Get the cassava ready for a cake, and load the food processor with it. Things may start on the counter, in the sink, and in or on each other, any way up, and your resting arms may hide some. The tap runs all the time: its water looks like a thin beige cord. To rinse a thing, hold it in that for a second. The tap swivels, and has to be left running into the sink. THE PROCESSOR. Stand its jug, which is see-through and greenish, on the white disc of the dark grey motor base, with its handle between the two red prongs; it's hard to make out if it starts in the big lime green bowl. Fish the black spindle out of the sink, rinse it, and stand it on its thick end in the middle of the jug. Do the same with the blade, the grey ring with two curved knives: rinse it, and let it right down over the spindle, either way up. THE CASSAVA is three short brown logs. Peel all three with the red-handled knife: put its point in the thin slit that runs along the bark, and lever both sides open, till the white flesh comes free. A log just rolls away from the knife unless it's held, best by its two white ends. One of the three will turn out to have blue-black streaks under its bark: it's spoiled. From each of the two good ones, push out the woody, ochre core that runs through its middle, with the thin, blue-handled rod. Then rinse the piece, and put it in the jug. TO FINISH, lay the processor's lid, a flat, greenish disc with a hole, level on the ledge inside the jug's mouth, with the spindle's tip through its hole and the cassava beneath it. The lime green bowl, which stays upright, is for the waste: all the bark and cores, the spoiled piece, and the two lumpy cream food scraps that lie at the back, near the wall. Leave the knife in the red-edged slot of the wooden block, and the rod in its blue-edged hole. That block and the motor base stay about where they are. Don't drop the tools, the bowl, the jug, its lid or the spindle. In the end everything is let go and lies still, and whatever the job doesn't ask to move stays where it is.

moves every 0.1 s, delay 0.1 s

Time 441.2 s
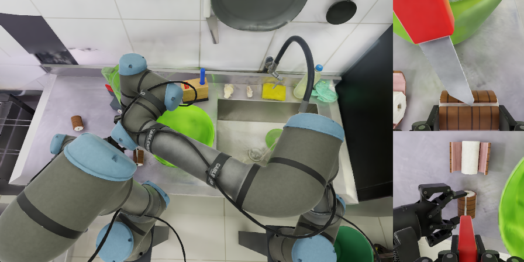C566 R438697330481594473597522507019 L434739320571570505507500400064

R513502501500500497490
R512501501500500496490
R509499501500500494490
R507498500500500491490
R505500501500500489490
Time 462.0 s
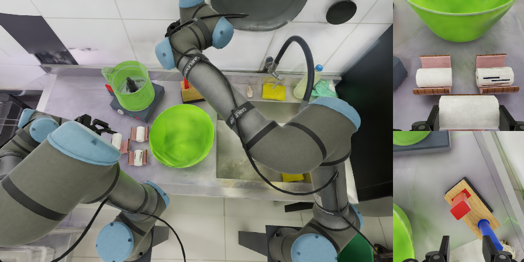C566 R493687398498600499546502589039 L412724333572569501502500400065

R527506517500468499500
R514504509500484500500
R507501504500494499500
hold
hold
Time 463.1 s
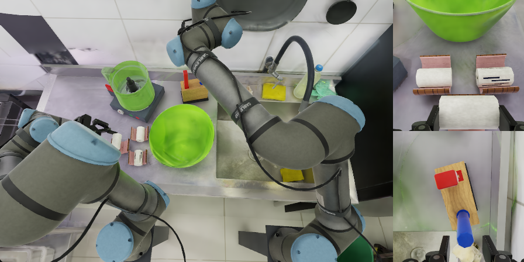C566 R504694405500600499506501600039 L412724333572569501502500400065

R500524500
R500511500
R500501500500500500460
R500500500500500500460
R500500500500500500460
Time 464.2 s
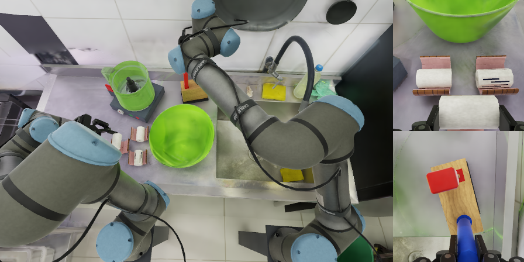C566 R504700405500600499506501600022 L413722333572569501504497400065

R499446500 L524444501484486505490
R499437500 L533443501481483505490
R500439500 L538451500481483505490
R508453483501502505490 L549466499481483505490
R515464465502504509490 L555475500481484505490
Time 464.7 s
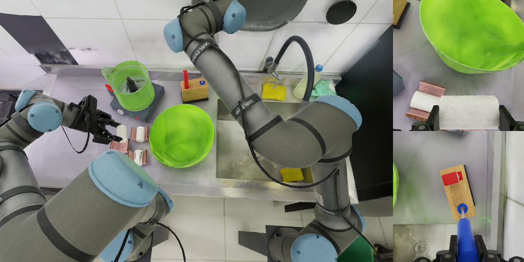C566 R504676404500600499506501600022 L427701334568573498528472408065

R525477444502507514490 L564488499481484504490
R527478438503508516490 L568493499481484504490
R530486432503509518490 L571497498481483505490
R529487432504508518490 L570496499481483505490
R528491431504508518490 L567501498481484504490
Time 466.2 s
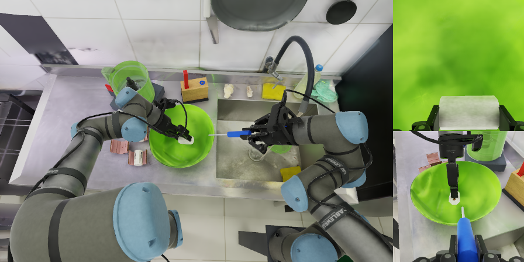C566 R536674320432568525534500594022 L487722335562577484572436473065

R475531497501501504490
R472528509
R478523508
R489511505
R496505501
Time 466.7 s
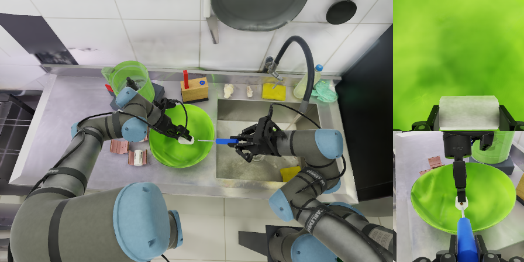C566 R527686319428564527535501594022 L487722335562577484572436473065

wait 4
R496503502
R492505504
R490507505
R490506504
R491506504
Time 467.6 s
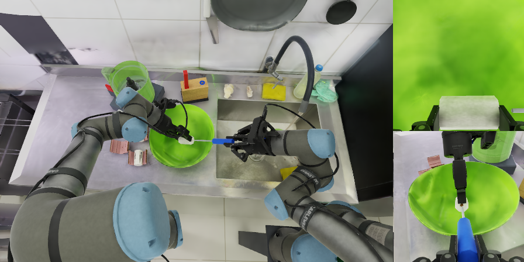C566 R525688320428565527535501594022 L487722335562577484572436473065

R492506503
R493506503
R493506503
R492506503
R492507503
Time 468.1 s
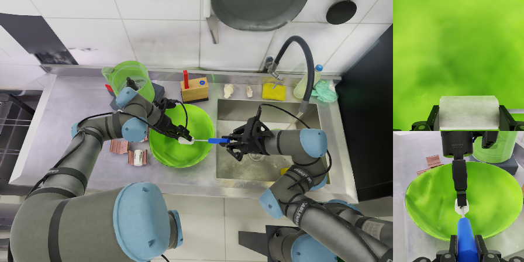C566 R521691322428564527535501594022 L487722335562577484572436473065

R490508504
R488511505
R487512506
R486512506
R486511506
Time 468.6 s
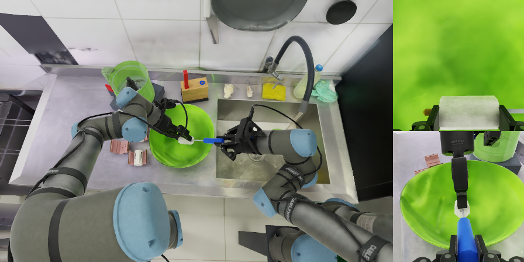C566 R516696324428565527535501594022 L487722335562577484572436473065

R486510506
R486510506
R486511506
R490507504
R495502503
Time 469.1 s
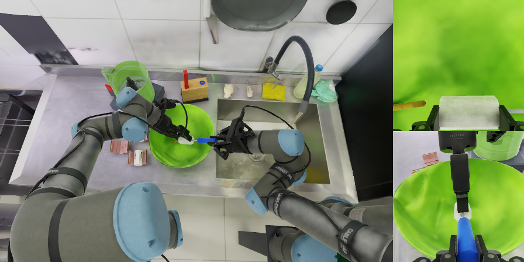C566 R510701326428565527535501594022 L487722335562577484572436473065

R499498501
R499498501
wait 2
R504495499
R508491497
R516484493
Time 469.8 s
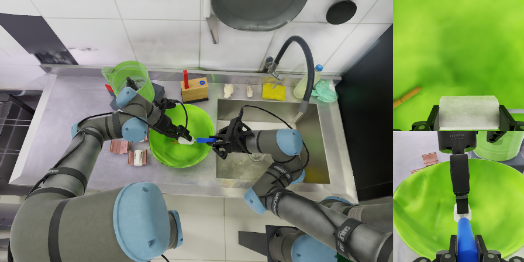C566 R510700326428564527535501593022 L487722335562577484572436473065

R521481490
R525479489
R525479489
R529476488
R532472486
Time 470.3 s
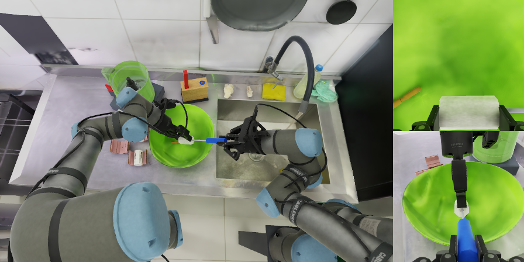C566 R520691322428564527535501593022 L487722335562577484572436473065

R540462483 L503486500503502499490
R545454482 L507473500506505498490
R549446485500499501490 L516451501513510496490
R548444488 L523441501516512496490
R546442491501498501490 L537446503519514495490
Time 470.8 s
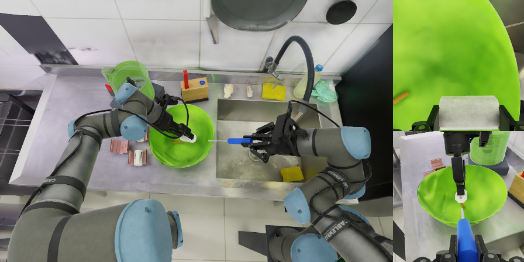C566 R540673316428564526535501594022 L491711335563576486568437462065

R545442490 L547461505519515495490
R545442491501498502490 L562481507520516494490
R545441491 L570490508521516494490
R545442492501498502490 L575500508520515494490
R545442492 L574505506519515495490
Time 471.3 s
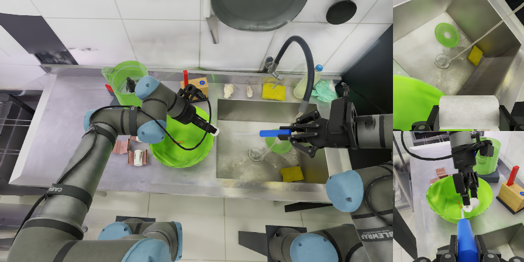C566 R560646312426563525533501595022 L516698338567574494550450429065

R537453494501498501490 L573510504518515495490
R529463495 L574512503518515495490
R514482497 L572518501517513495490
R506492499 L572522500517513495490
L570527498516512495490
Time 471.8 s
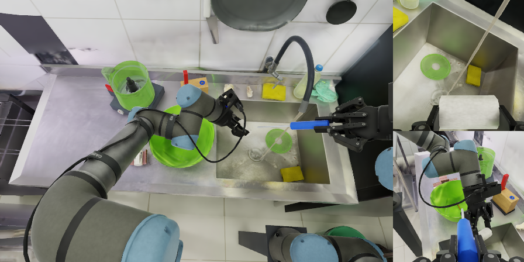C566 R574629310425562524531500595022 L549704341571570500529471409065

L570528498516512495490
L569529496515512496490
L570529497516512496490
L558524497513510497490
L545519498510508497490
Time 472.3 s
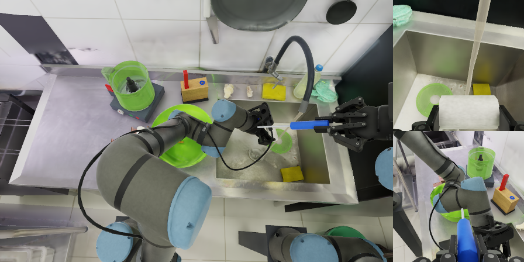C566 R574629310425562524531500595022 L580716340575566503509493401065

L522509500505504499490
L509504500
hold
hold
L500498501
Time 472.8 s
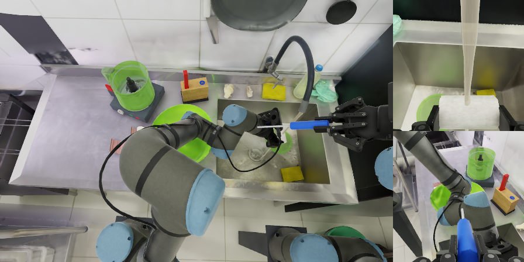C566 R574629310425562524531500595022 L589720340576564503504500400065

L500498501
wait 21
L489495504
L477490508500499501490
L456481514499498502490
L444476517499498503490
L435472521499498504490
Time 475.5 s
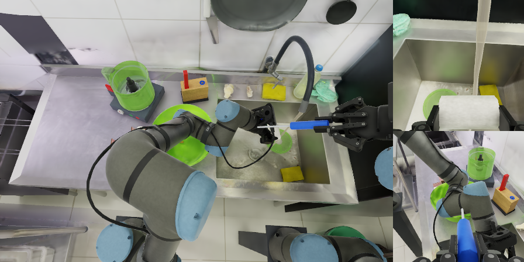C566 R574629310425562524531500595022 L578715344575566504505500400065

L435472521499498504490
L436473521499497504490
L436473521499497503490
L436475522499497504490
L435476522499497504490
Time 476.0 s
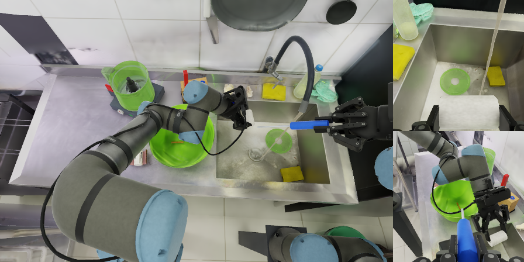C566 R574629310425562524531500595022 L549702353571570506510499400065

L435478524499497505490
L435478525499496505490
L435479527499496506490
L435480527499496506490
L434482528499496506490
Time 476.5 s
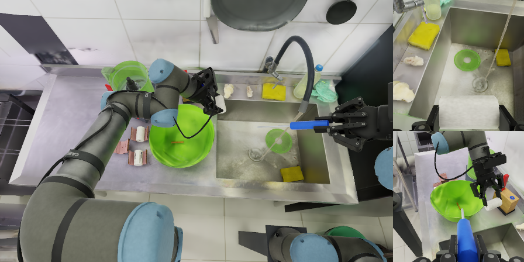C566 R574629310425562524531500595022 L519692363565576509515498401065

L434483528499496506490
L434483528499496506490
L434482528499496506490
L434482527499495506490
L434484527499495506490
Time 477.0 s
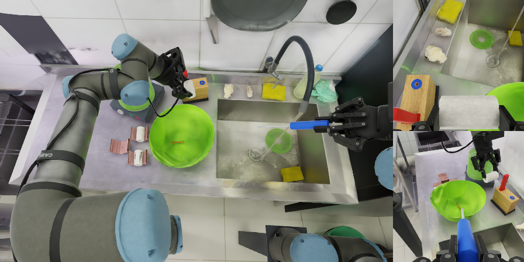C566 R574629310425562524531500595022 L488684375557582512522499402065

L435486528499496506490
L435487529498496506490
L435495529498496506490
L435502530498496505490
L436514530499497505490
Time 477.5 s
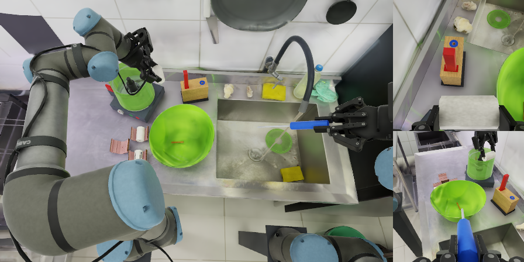C566 R574629310425562524531500595022 L458678387548587514529500404065

L437519531499497504490
L449520525499497504490
L460516520499497503490
L480510510
L491505504
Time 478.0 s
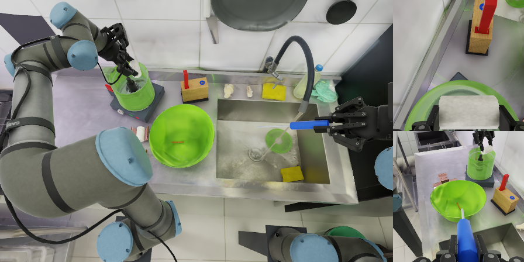C566 R574629310425562524531500595022 L435684398541590515533500406065

L500502500
L501502500
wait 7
L501507500
L501513500500500499490
L502525501
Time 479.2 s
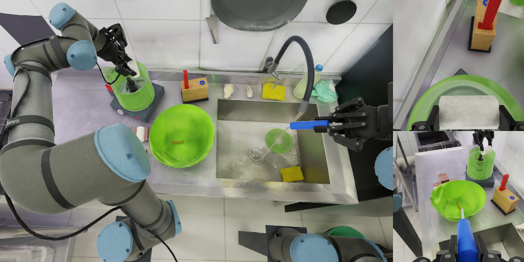C566 R574629310425562524531500595022 L434686398541590515533500406065

L503530502501500498490
L502530501
L502525501
L501520501500500499490
L501519501
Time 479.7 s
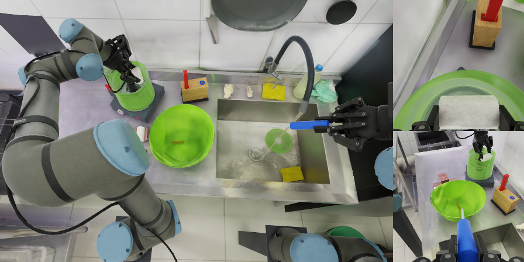C566 R574629310425562524531500595022 L435697399543589515533500406065

L503516501500500498490
L504515501501500497490
L506513502501500496490
L507512502502500496490
L505507502
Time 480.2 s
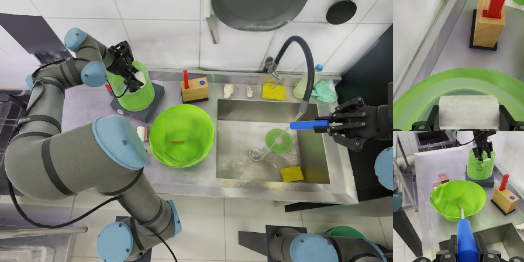C566 R574629310425562524531500595022 L437705400547587516533500406065

L503503500
hold
hold
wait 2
L499499500500500500514
hold
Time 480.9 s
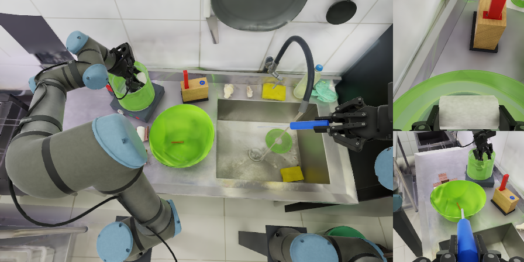C566 R574629310425562524531500595022 L438706400548586517533500406065

hold
hold
L495489499499500502490
L490480498498500505490
L488462497498500506490
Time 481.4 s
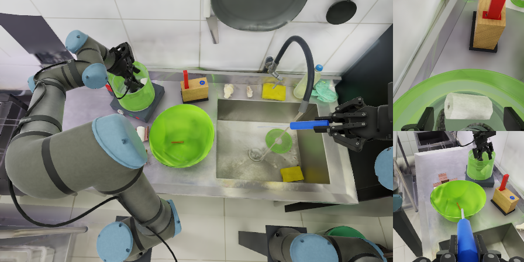C566 R574629310425562524531500595022 L437704400547587516533500406074

L491453497499500505500
L493448489499502503513
L493453481499503502513
L490473459500507501513
L487490444500510501500
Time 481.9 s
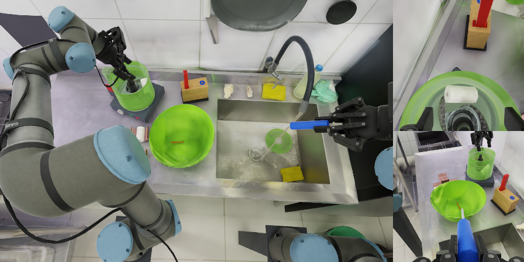C566 R574629310425562524531500595022 L433685394542590513531500405080

L485504431500512501500
L484504431500512501500
L485509433500511501500
L487513437500510501500
L491525449499508500500
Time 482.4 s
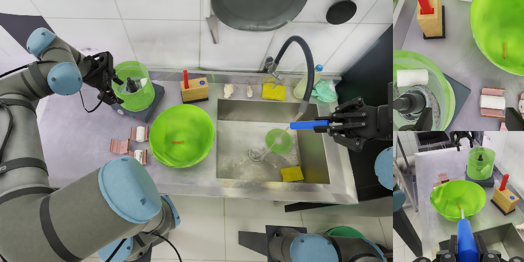C566 R574629310425562524531500595022 L428685368542590507515501401081

L493534458500506500500
L497550473500504500500
L500558481
L503567490
L504570493
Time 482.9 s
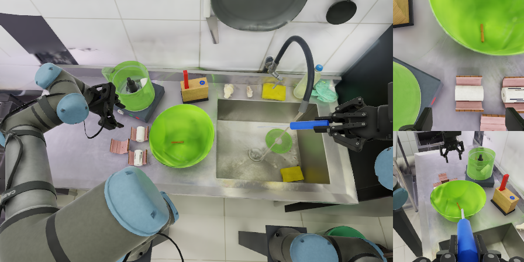C566 R574629310425562524531500595022 L426704350542591503506501400081

L504560495
L503547496
L502524498
L501511499
hold
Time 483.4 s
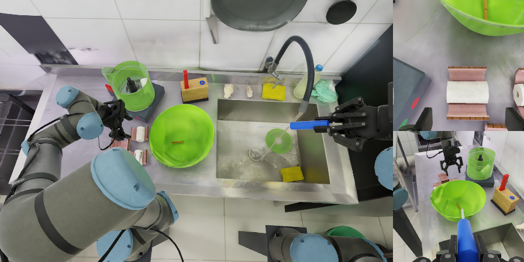C566 R574629310425562524531500595022 L427725348542591503506501400081

hold
L503508499
L507515499
L512527499499501500500
L515533500
L514532499
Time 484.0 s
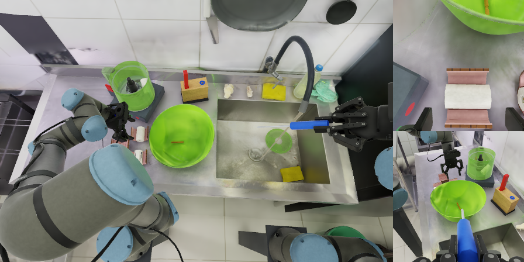C566 R574629310425562524531500595022 L429731348542591503506500400081

L512525499
L507513499
L504506500
L501501499500501500460
L501501499500501500460
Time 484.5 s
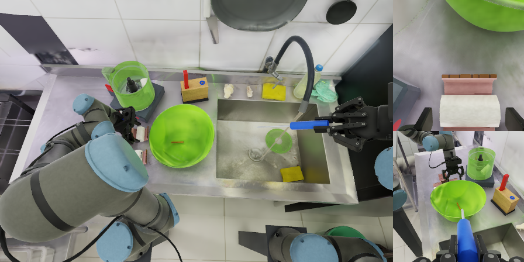C566 R574629310425562524531500595022 L433739349542591502505500400081

L500501499500500500460
L500500499500500500460
L500500500500500500460
L500500499500500500460
L500501500500500500460
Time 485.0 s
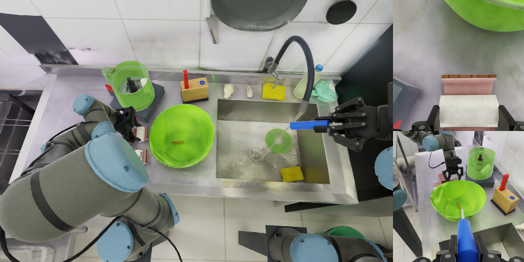C566 R574629310425562524531500595022 L433739349542591502505500400064

L500501500
L500500500
hold
L500487500
L500475500
L501451500497496499490
L502438500494492499490
L505428500489486499490
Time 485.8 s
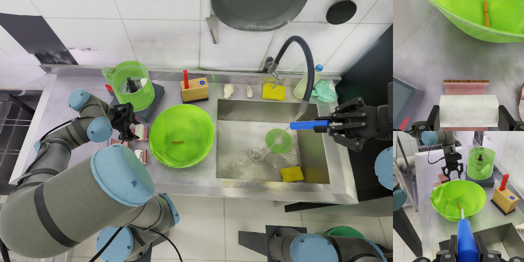C566 R574629310425562524531500595022 L433728348543590501507498400064

L507430499486483499490
R492511501 L516439496483480498490
R483522503 L524448494483479498490
R468541505500501499490 L540465489482478498490
R460552507499502499490 L550475487482477498490
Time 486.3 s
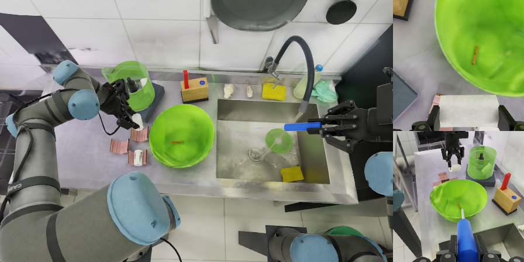C566 R570634311425562524531500595022 L440701346547588493535474410064

R454560507 L562487483481476498490
R454560507499502499490 L566491483481476498490
R454560507 L567499482481477497490
R454560507500502498490 L563503482482478497490
R455556509 L553518485484480498490
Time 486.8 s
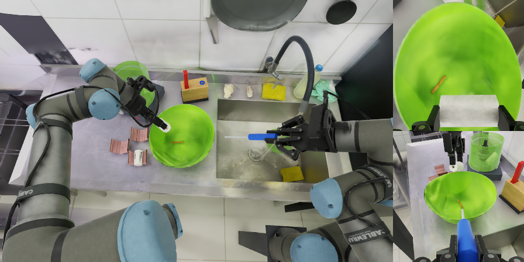C566 R550661313427563526534501594022 L468696340555582486561449440064

R456552510499502499490 L545529488486483499490
R458546513 L533548492488486498490
R460542514 L526558493490488498490
R468531513 L516555495492491499490
R476523510 L513543496494493500490
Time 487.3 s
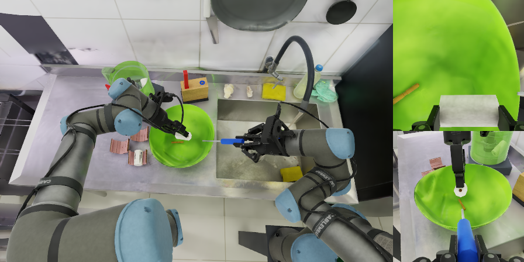C566 R530682318428564526535501594022 L485714336561578484571437467064

R488511505 L506522499497497500490
R495505502 L503509499
hold
hold
hold
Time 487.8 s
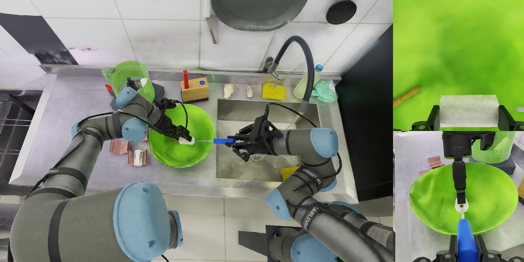C566 R526686320428565526535501594022 L487722335562577483572436473064

hold
R497504500
R495507501501500501490
R493510502
R494509502501500502490
R493508502
R494507502
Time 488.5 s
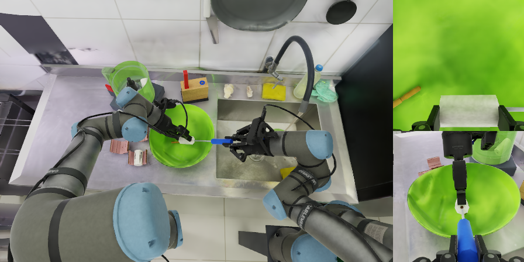C566 R523689321427563527535501594022 L487722335562577483572436473064

R493506502
R494506503
R492507503
R492507504
R489509504
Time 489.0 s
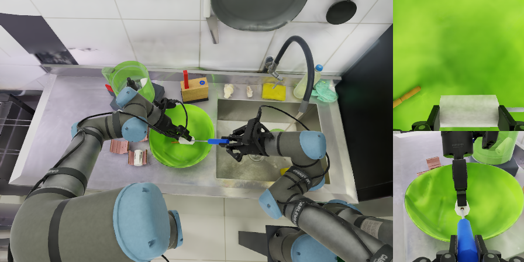C566 R520692322427563527535501594022 L487722335562577483572436473064

R489510505
R487511505
R487511506
R486510506
R487510506
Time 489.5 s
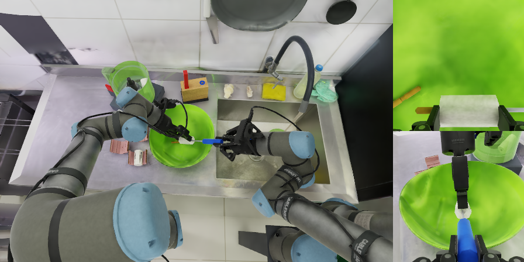C566 R515697324427563527535501594022 L487722335562577483572436473064

R487510505
R487511506
R491506504
R496502502
hold
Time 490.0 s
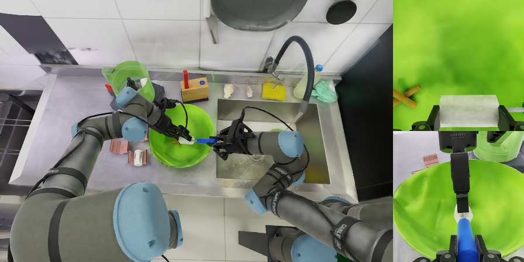C566 R510702325427563527535501594022 L487722335562577483572436473064

hold
hold
hold
hold
hold
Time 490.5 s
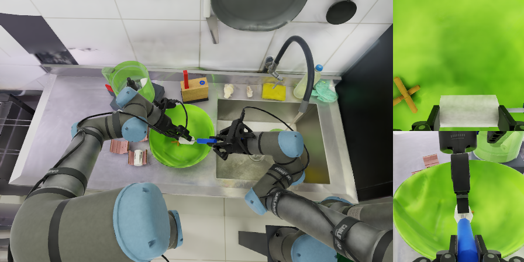C566 R510701325427563527535501594022 L487722335562577483572436473064

R504496499
R508492497
R517485493
R522482490
R526479489
R525479489
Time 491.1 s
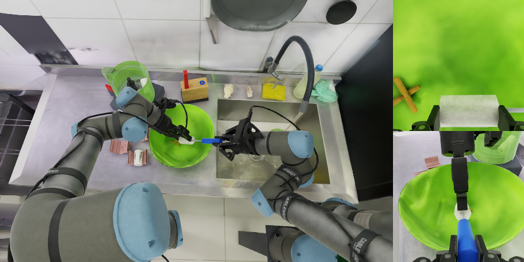C566 R516696323427563527535501594022 L487722335562577483572436473064

R528475488
R531473486
R540463484 L504487500497496501490
R546455482 L508473500494493503490
R549446485 L517452500489488505490
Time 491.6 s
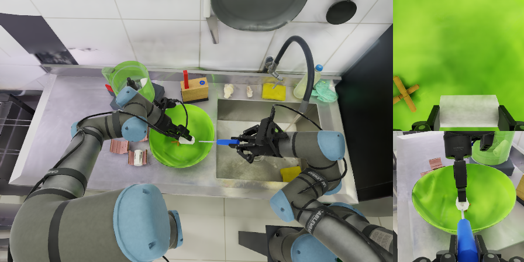C566 R531683318427563527535501594022 L488719335562577483573436476064

R547444488501499501490 L523442500486485507490
R545441491501498501490 L538448502483481509490
R545441491 L549462503483480509490
R545441492500498500490 L564483505482480509490
R545442492 L571494507482480509490
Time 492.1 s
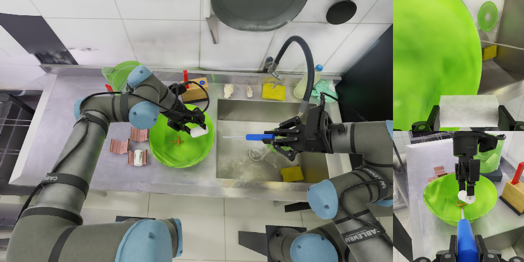C566 R550660313426562526534501594022 L501700336558579481581442507064

R545441492500498501490 L577505507481480510490
R544442492 L576507506482481509490
R537452494501498501490 L574514504483482509490
R528464496 L572518503484482508490
R514482498 L571526500484483508490
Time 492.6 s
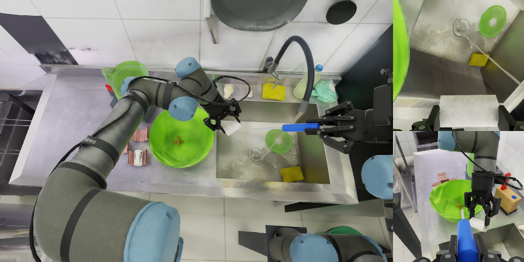C566 R571632310425562524531500595022 L537701340553581475579463549064

R506492500 L571529499485484507490
L570534497485485507490
L569536497486485507490
L569537497486485507490
L569536497486485507490
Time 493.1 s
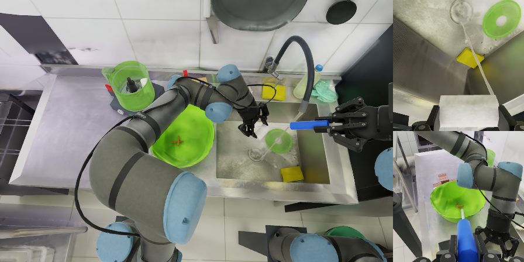C566 R574629310425561524531500595022 L568714341552580469566485573064

L557531497488488506490
L544524497491490505490
L522513498496495503490
L509506499498498501490
L499502500
